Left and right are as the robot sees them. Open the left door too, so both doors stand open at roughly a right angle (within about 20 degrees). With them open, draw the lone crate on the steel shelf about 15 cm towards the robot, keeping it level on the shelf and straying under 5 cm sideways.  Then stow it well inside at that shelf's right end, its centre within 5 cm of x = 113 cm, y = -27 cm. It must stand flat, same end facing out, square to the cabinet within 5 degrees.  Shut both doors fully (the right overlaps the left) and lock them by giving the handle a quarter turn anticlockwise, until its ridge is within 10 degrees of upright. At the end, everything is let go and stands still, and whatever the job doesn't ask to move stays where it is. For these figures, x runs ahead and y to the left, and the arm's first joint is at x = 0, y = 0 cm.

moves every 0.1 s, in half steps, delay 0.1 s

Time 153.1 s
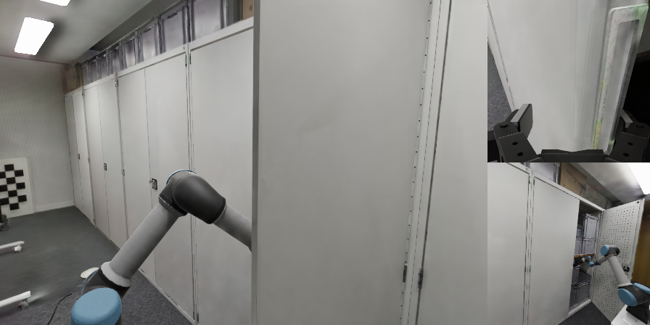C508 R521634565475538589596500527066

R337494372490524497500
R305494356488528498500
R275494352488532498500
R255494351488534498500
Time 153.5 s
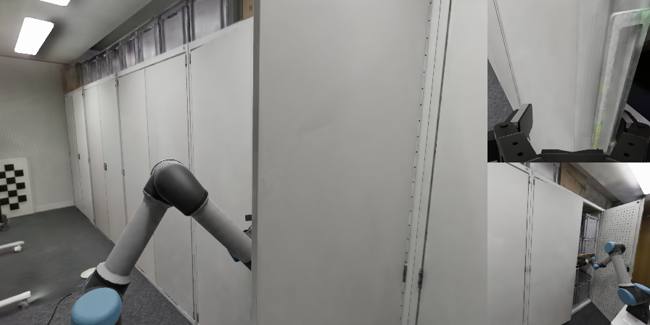C508 R503634551484542589598500518066

R240496361488536498500
R230496370486536498500
R224496388486536498500
R218498401486536500500
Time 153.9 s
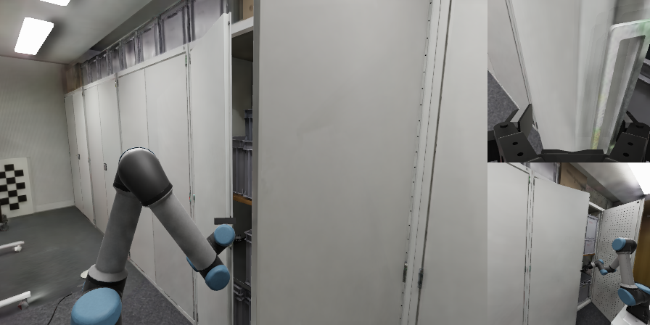C508 R474633535497547588600500504066

R220498417488536500500
R220498432488536500500
R227498446490534501500
R233496459492534501500
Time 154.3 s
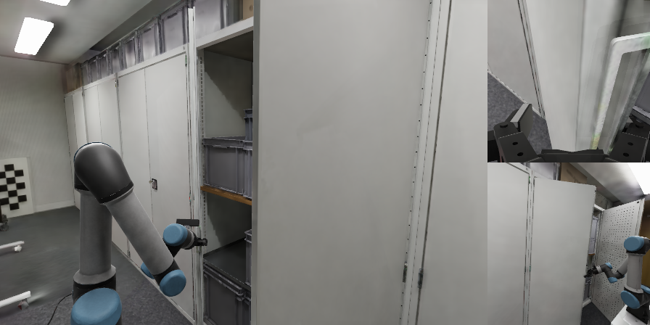C508 R440634525509553584599500489066

R243496475496534501500
R250494486498534500500
R258494499502536500500
R261492509504536499500
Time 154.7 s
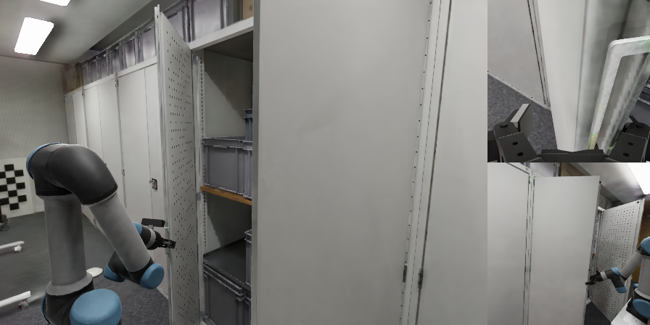C508 R409634523521556580597499475066

R267492522506536499500
R272492531506534499500
R281494540506534499500
R290494547504532497500
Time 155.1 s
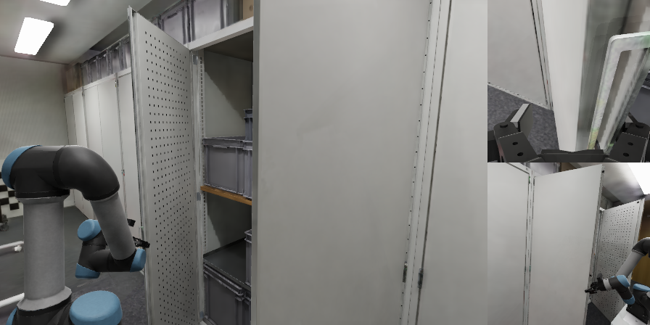C508 R382634526533556576592500461066

R302496553504530497500
R311496558502530496500
R325496562502528496500
R334498565502526498500
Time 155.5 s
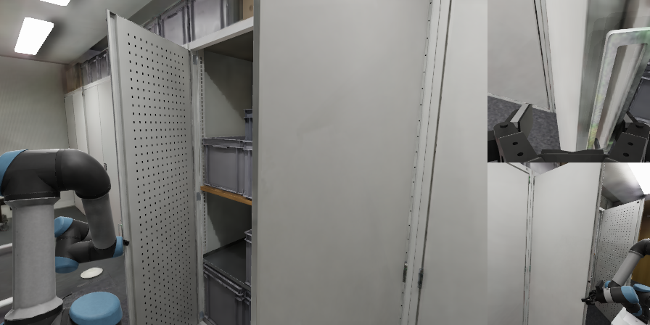C508 R358634532543554572586500449066

R346498567502524498500
R356498568502524498500
R366500567502522498500
R376500567502522498500
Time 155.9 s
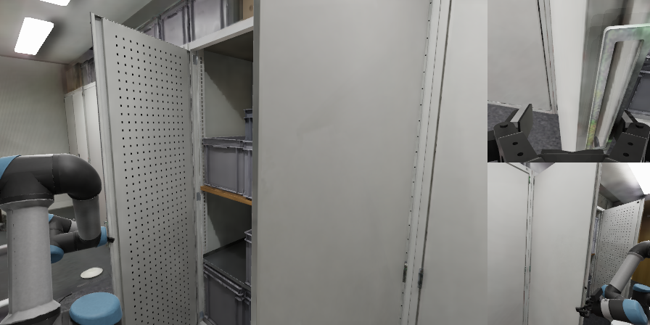C508 R339633541551553568580500440066

R387500566502520498500
R395500565500520498500
R405500562500518498500
R414500559500516498500
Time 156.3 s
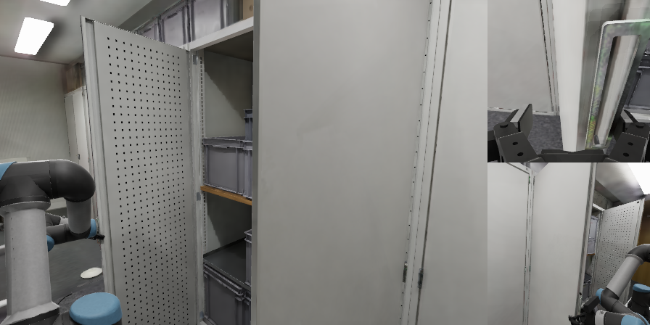C508 R325633549557553563574500433066

R422500556500514498500
R431500554500514498500
R437500548500512498500
R444500545500512498500
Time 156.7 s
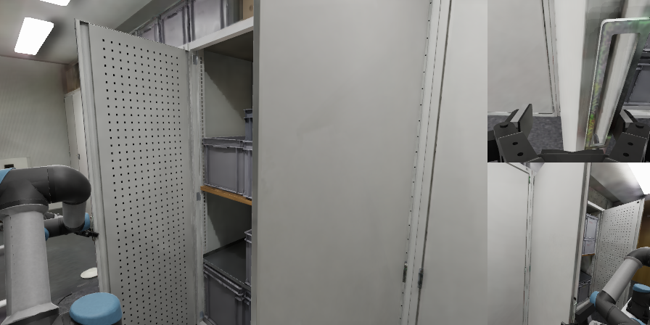C508 R315633556561552560570500429066

R453500538500510498500
R459500535500508498500
R466500528500506500500
R473500523
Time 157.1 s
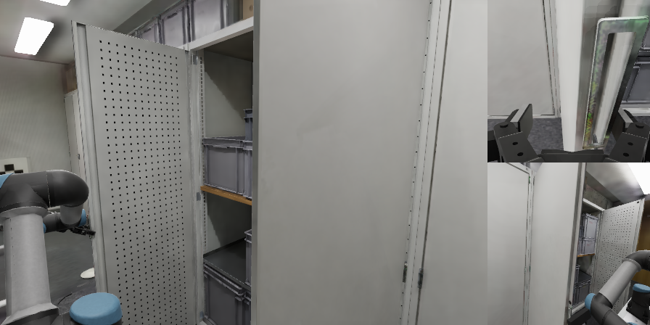C508 R309633561564551557567500426066

R480502516
R484502512500504500500
R491502507
R494502503
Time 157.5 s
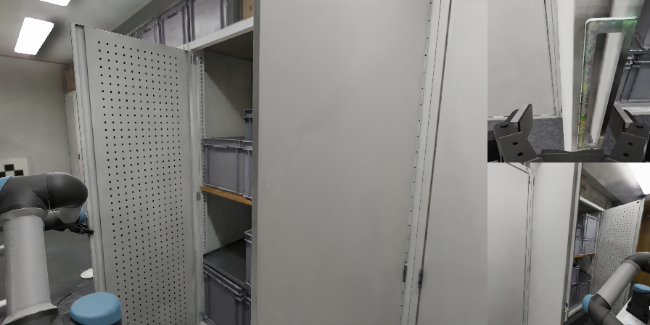C508 R306633563565551556566500425066

hold
hold
hold
hold
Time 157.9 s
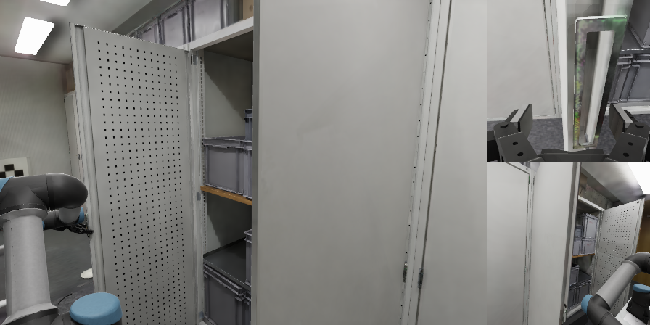C508 R305633564565551556565500424066

hold
R491500491498500500519
R480498481498500500519
R459496456498500500519
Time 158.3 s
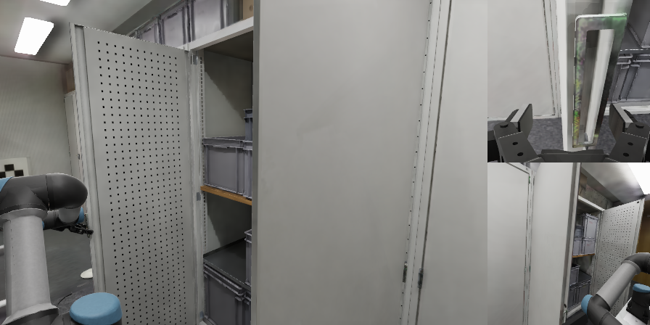C508 R305633563565551555565500424066

R440492434500498500518
R456488420500496502505
R479482411
R539476402498492504500
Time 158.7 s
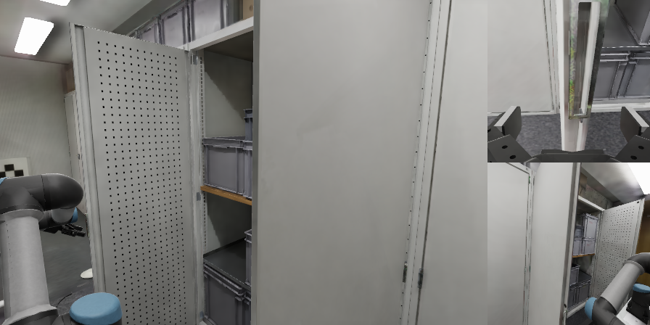C508 R300633557565552555565499424085

R590474395495488505500
R645470390495484507500
R686468385493482509500
R721472400493484509500
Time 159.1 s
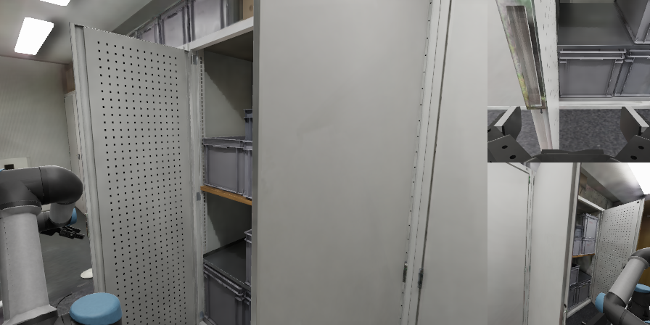C508 R308631545562554557569499427085

R743476415495486507500
R759484445495492507500
R768492468497494506500
R773496491
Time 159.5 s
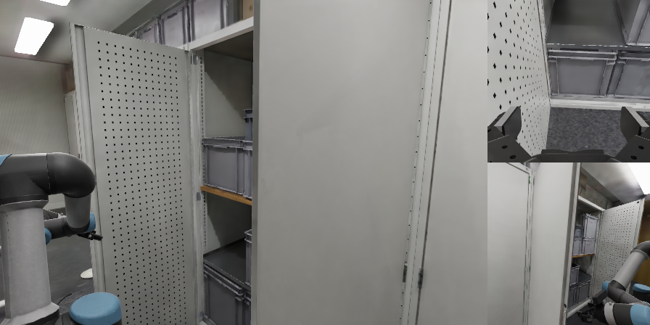C508 R335629535557557559573499431085

R776500505498500504500
R777502514
R776502518
R778502520500502502500
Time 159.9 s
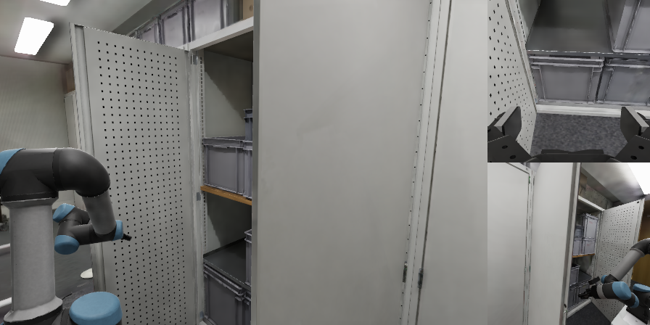C508 R368629536555559558573499431085

R778502520500502502500
R778502520500504502500
R778502520
R778502520500504502500
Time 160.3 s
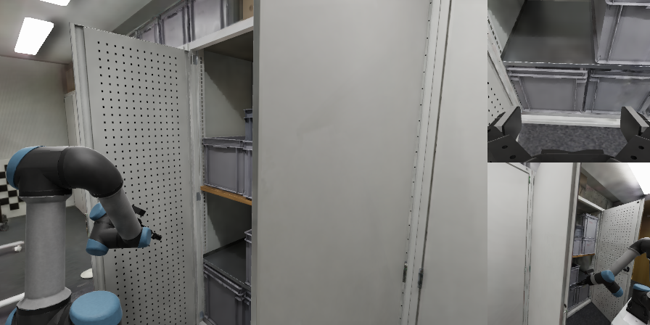C508 R401630539555561557572499431085

R778502520
R778502520498502502500
R778504520
R777504522498502502500
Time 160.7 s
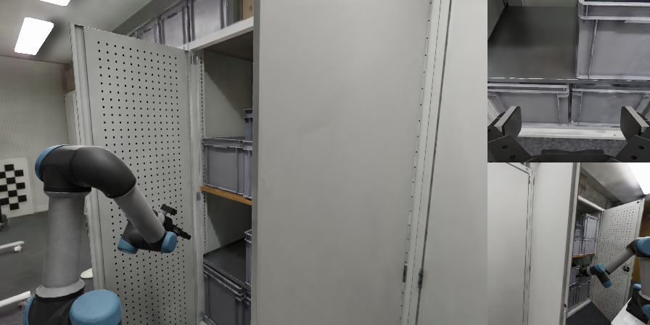C508 R434631542556562556571500430085

R779504522
R779504522498502502500
R779504522
R770504521498502502500
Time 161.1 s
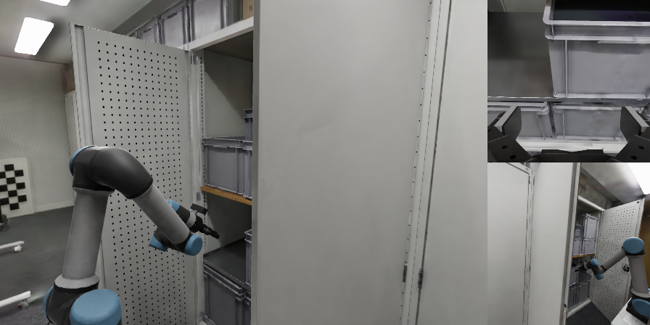C508 R467632545555563554570500429085

R762506520
R730504516
R700504514498502502500
R652502510
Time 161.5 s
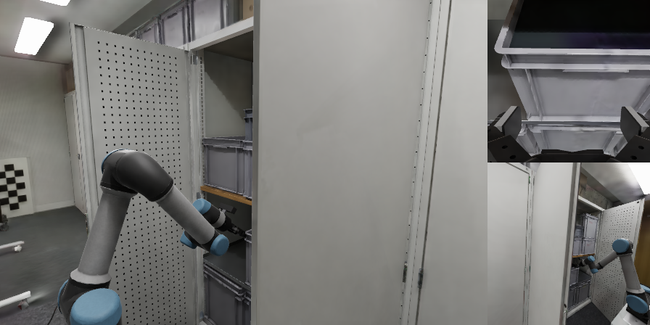C508 R497632548555564554570500428085

R614502507
R574500504
R544500502
R524500499
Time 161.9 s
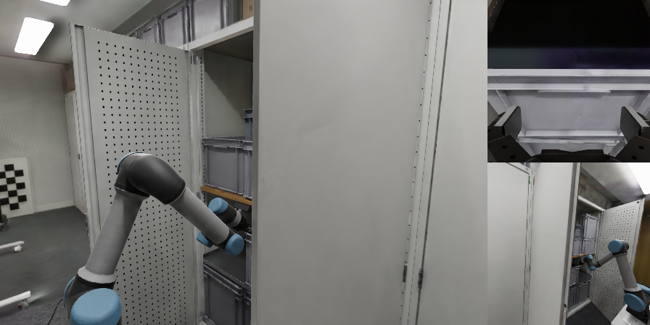C508 R513633550555565553569500428085

R512500500
R506498499
R504498499
hold
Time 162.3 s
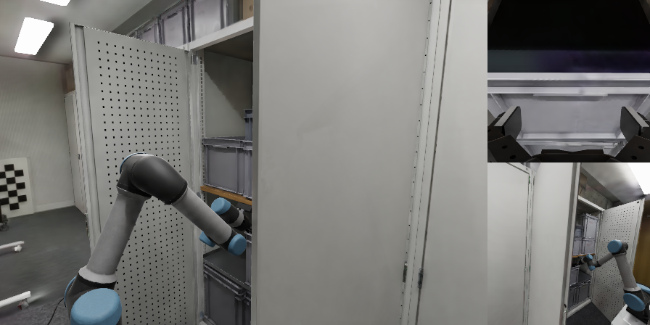C508 R515633550555565553569500428085

hold
hold
hold
hold
R500502502496496498471
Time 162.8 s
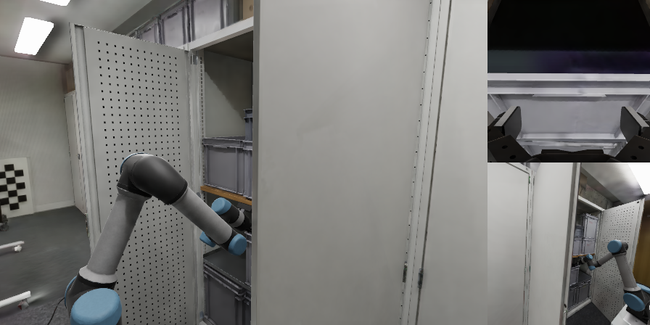C508 R515633550555565553569499428085

R503504504495492495471
R511510511483476490471
R518516518472464484490
R527522526459446476485
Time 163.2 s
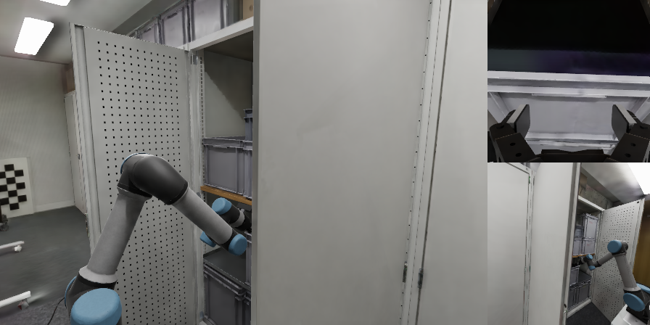C508 R516633550554565553572496431064

R532528532447430471500
R538532537438420466500
R539534539432412463500
R541536540430408463500
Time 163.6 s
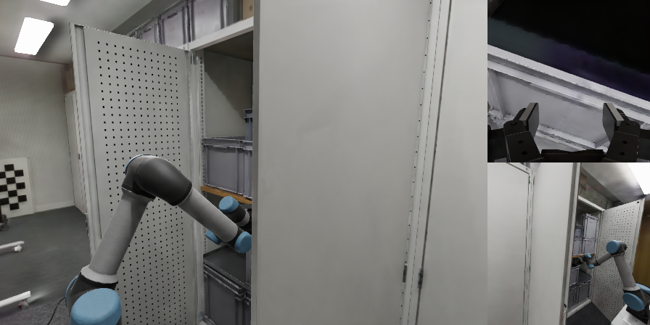C508 R519636554548570553586475455056

R543536540428406462500
R543536540428404462500
R543538540428404462500
R542536538432410463500
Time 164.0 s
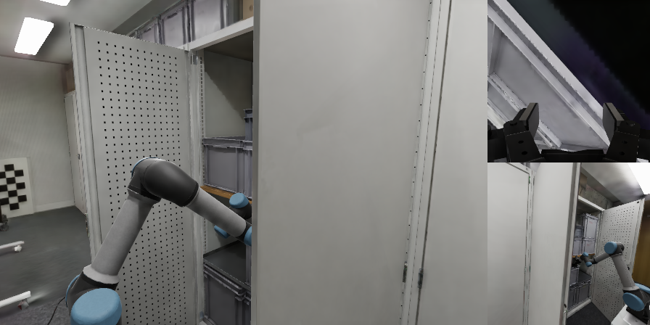C508 R524640558540578548589454500056

R540534537434414465500
R538538537443428470500
R536544535453438476500
R536558537466456483500
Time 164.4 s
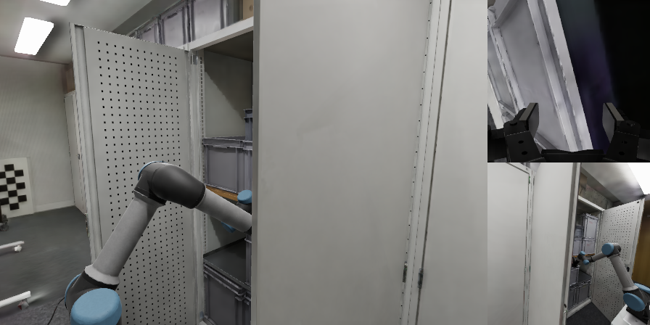C508 R530644562537584539574448543056

R536570537477470489500
R530568532487484494500
R524562529492492497500
R516544520
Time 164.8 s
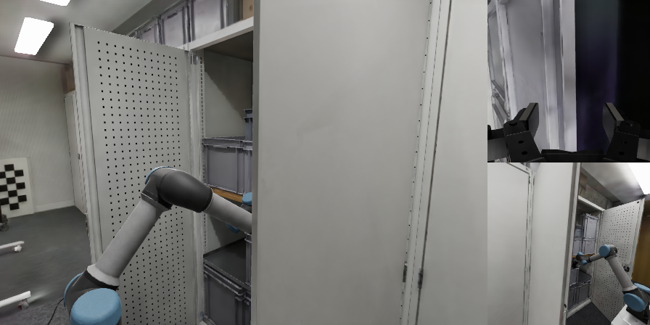C508 R534651566536586535564450559056

R508528513
R503516508
R501510506
R499506504
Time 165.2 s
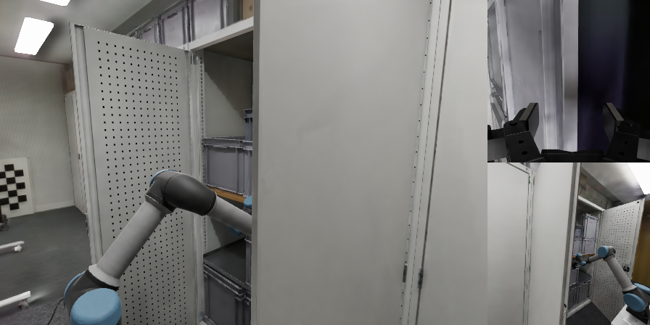C508 R535655568536587534563450560056

R499504504
R499502504
hold
hold
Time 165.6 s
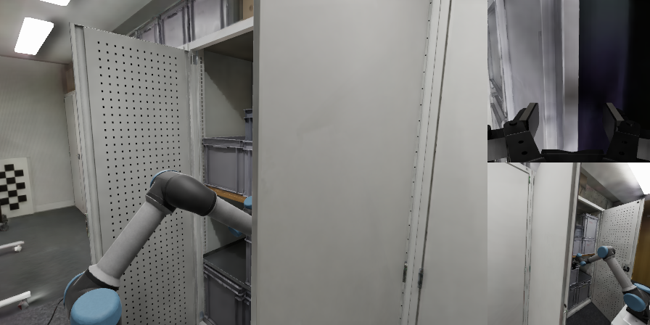C508 R535656568536587534563450560056

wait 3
R500498498500500500460
R500498498500500500460
R500498498500500500460
hold
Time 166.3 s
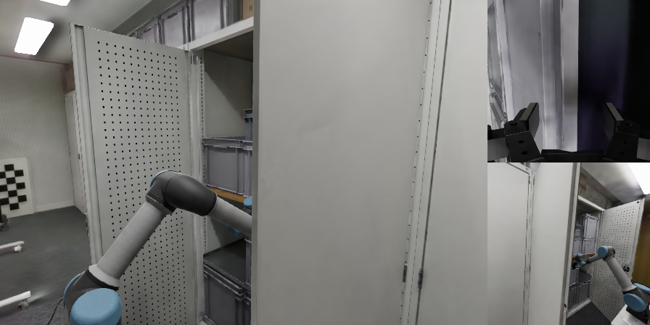C508 R535656569536587534563450560048

R500498498500500500460
R500498500500500500473
R497494496500500500484
R493490493500500500485
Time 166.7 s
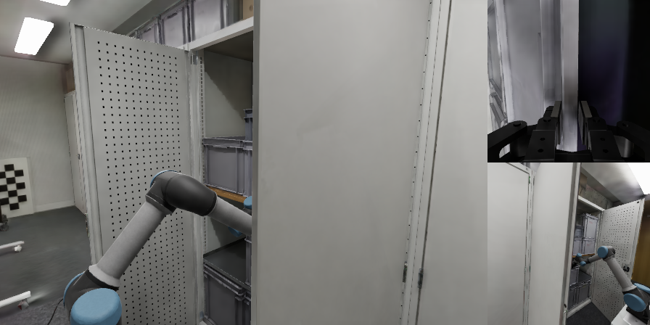C508 R535656569536587534563450560015

R484490486500500500487
R477490477500500500487
R471490472502500500487
R470490468
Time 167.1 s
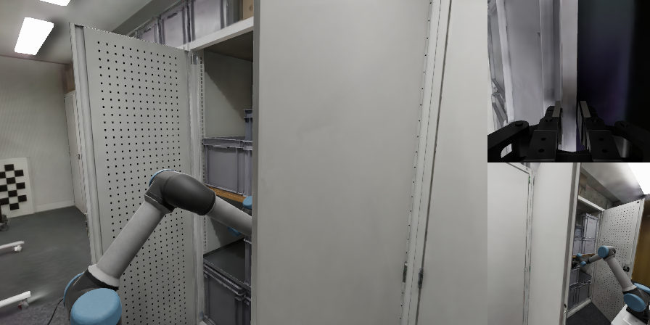C508 R534656567536587534563451560014

R468490468
R466490467
R466490465
R466490465
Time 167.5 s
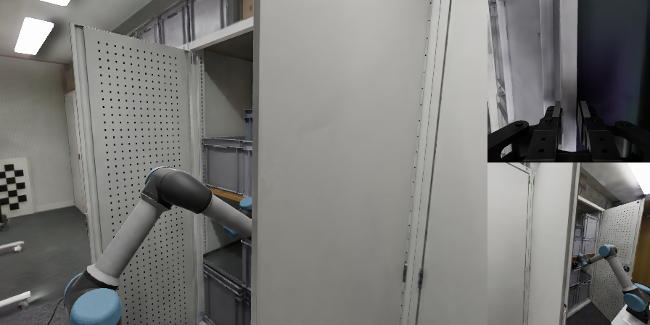C508 R530656563535587534563451560014

R473490474
R475490475
R473490472
R472490470
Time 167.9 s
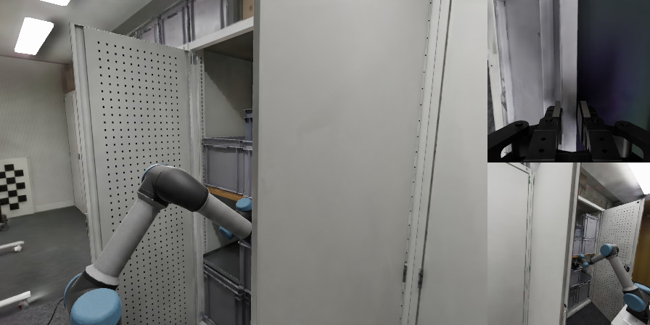C508 R526656560535587534563451560014

R470490468
R468490468
R466490467
R466490465
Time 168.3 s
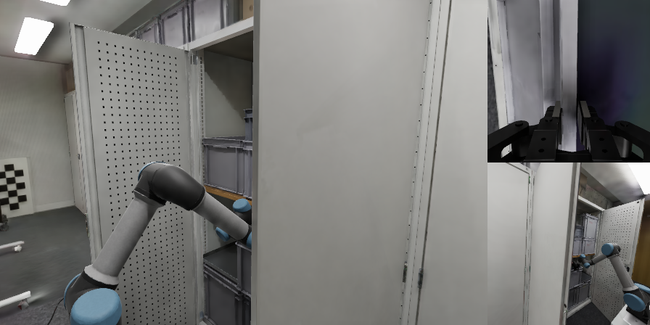C508 R522656556535587534563451560014

R466490467
R475490475
R477490475
R479490477
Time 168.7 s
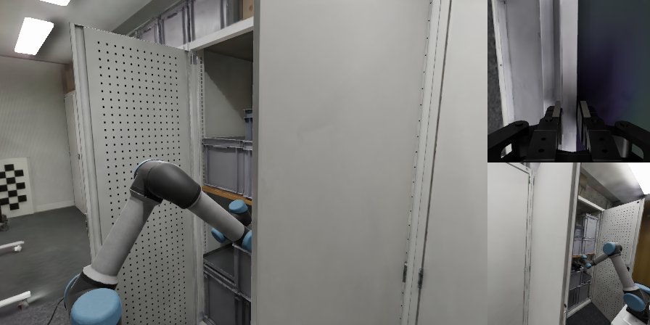C508 R518656552535587534563451560014

R479490477
R479490477
R480490479
R480490481
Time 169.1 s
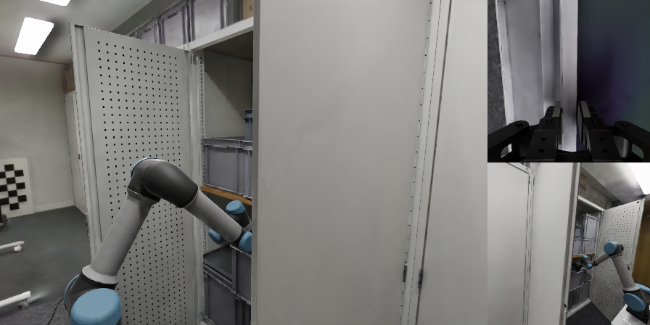C508 R515656549535587534563451560014

R484490484
R486490486
R488490486
R487490488
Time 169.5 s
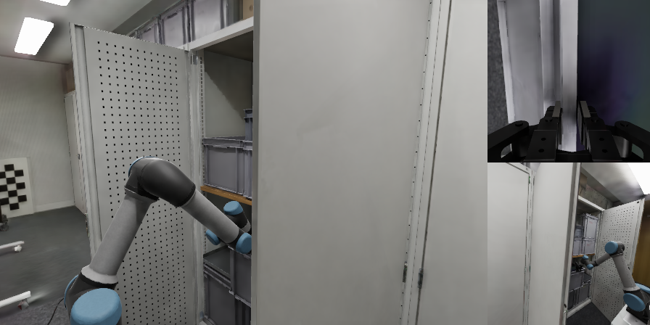C508 R513656547535587534563451560014

R489490489
R491490491
R493490491
R493490493
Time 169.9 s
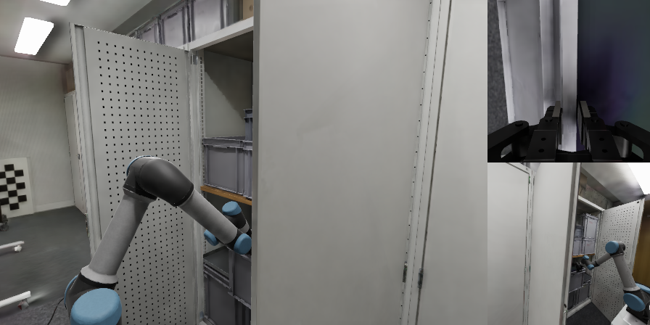C508 R511656545535587534563451560014

R495490493
R495490493
R495490495
R497490496
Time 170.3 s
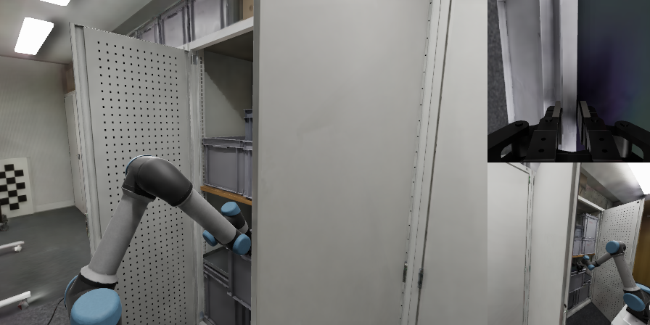C508 R510656544535587534563451560014

R497490496
R497490496
R497490496
R497490496
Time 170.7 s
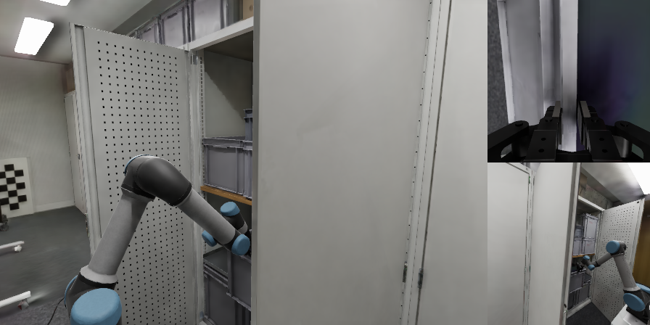C508 R510656544535587534563451560014

R497490496
R497490496
R497490496
R498490498
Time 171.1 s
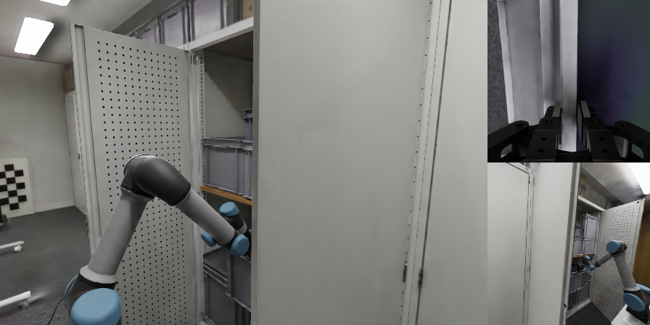C508 R509656543535587534563451560014

R500490498
R500490500
R502490500
R502490500
R502490500
R504492502
R504492502
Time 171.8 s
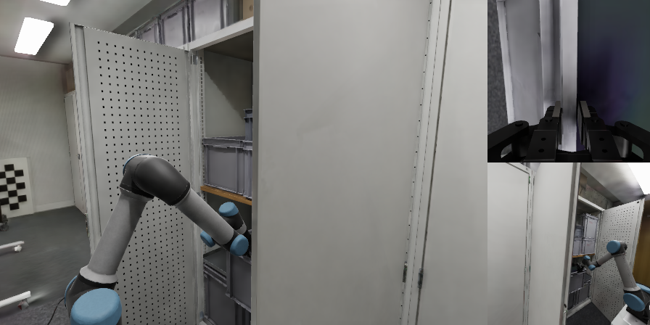C508 R508655542535587534563451560014

R502494502
R502496502
hold
hold
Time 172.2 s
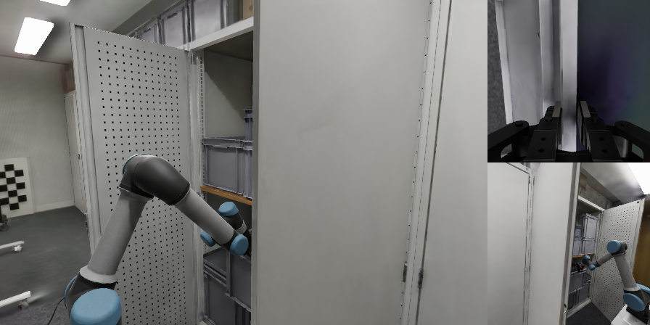C508 R508655542536587535563450560014

hold
hold
R500500500500500500540
R500500500500500500540
R495488495500500500540
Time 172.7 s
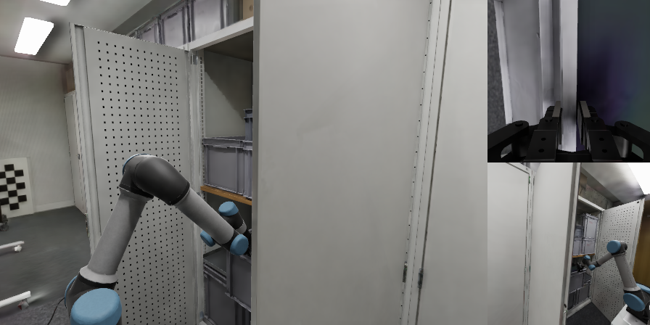C508 R509654543536587535563450560014

R489476491500500500540
R479456487502502500540
R470446484504504502529
R469456504513514508516
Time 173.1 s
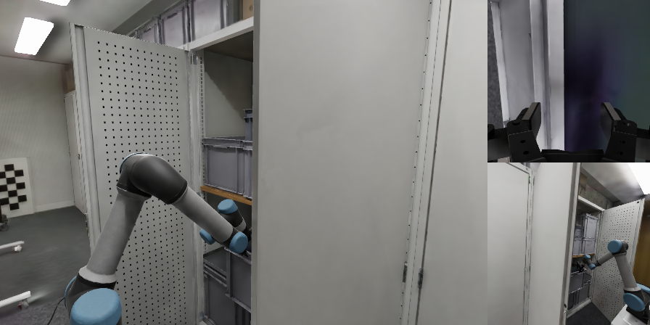C508 R508650542537586536562448559053

R470470526521522513514
R474486561536538521500
R476498592549550527500
R477506616561560530500
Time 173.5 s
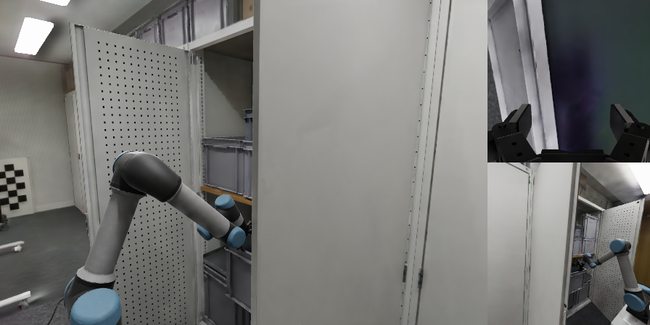C508 R506644545538583540569445548068

R479512632570568535500
R478514640576574536500
R479516645578576538500
R479516647580578539500
